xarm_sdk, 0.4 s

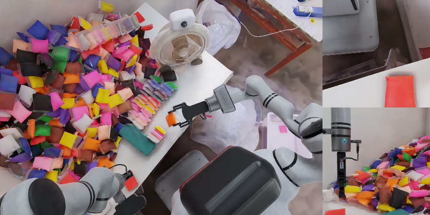R 271 -92 115, 32 93 -17, 95 -32 4, 48. L 209 199 71, 0 0 -100, 7 100 0, 0. Camera 180 42 849, 21 -16 -97, -61 -79 0
right.set_servo_cartesian([270.8, -91.7, 114.7, 167.9, -79.7, 83.5])
right.set_gripper_position(637)
left.set_servo_cartesian([208.9, 199.5, 71.2, -180.0, -0.1, 175.8])
left.set_gripper_position(0)

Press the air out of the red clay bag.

right.set_servo_cartesian([275.8, -82.3, 98.4, 166.6, -71.5, 88.8])
right.set_gripper_position(374)
left.set_servo_cartesian([197.1, 201.4, 52.9, -179.9, -0.4, 175.3])
